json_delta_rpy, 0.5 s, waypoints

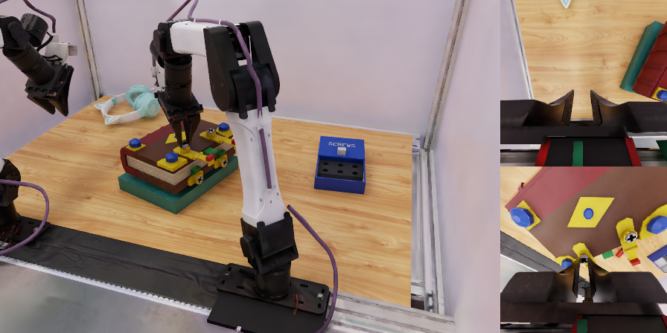R 249 -21 156, 20 19 -96, 69 -72 0, 16. L 263 324 181, 58 -1 -82, -1 -100 0, 35. Camera -556 -440 623, 81 26 -52, 30 -95 0

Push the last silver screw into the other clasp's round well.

{"right": {"position": {"x": 0.2, "y": 0.4, "z": -2.2}, "rotation": {"roll": 0.0, "pitch": -0.1, "yaw": 0.1}, "grip": 0.29}, "left": {"position": {"x": 0.0, "y": -0.1, "z": -0.1}, "rotation": {"roll": 0.0, "pitch": 0.1, "yaw": -0.1}, "grip": 0.40}}
